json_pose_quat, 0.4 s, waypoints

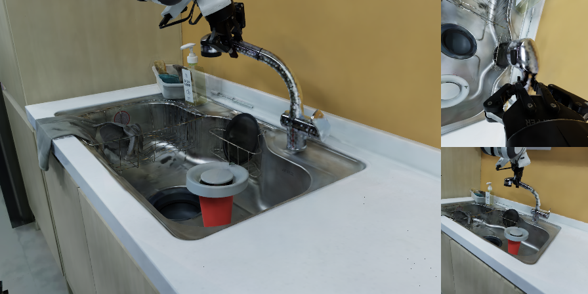R 807 211 508, 58 17 -79, 77 18 61, 31. Camera 183 -538 663, 56 73 -40, 79 -61 0
{"arm": {"position": [0.807, 0.211, 0.508], "rotation": [0.188, 0.584, 0.745, 0.260], "gripper": 0.031}}

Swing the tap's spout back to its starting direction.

{"arm": {"position": [0.851, 0.221, 0.513], "rotation": [0.209, 0.682, 0.659, 0.240], "gripper": 0.000}}
